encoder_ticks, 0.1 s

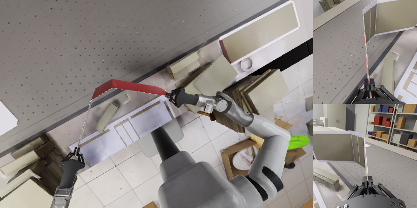R joints -12 59 -22 -114 38 -20 16, 394 -105 226, 61 79 7, 78 -61 15, 2. L joints 48 53 -47 -119 -42 17 -49, 374 321 228, 68 -61 -41, -71 -69 -15, 2. Camera 522 8 810, -23 -9 -97, -44 -88 19
1906,2714,1803,748,2484,1821,2225,2,2589,2655,1512,695,1574,2241,1489,2

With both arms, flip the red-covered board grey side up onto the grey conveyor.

1922,2713,1816,683,2566,1943,2172,0,2516,2659,1569,706,1487,2304,1527,0
